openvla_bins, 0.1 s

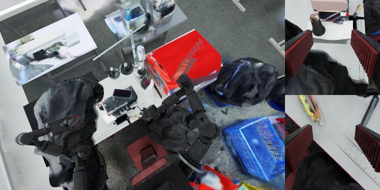R -21 190 1432, -36 7 93, 26 -95 18, 62. L -479 188 1097, 54 -16 83, 55 81 -21, 56. Camera 1467, 0 -25 -97

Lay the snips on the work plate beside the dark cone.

122 132 126 125 119 117 183 128 128 128 128 128 128 169
